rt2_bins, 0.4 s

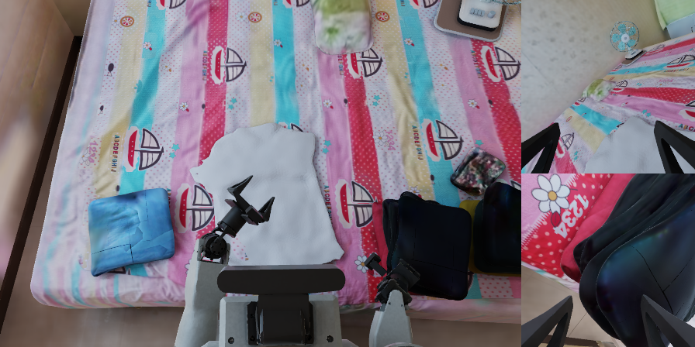R 267 -387 172, 39 -39 -84, 59 -60 55, 65. L 488 29 336, 78 -63 1, -52 -66 -54, 89. Camera 54 26 1418, 41 0 -91, -1 -100 -1

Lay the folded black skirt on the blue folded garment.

0 128 128 126 128 128 128 67 128 128 128 128 128 128 1
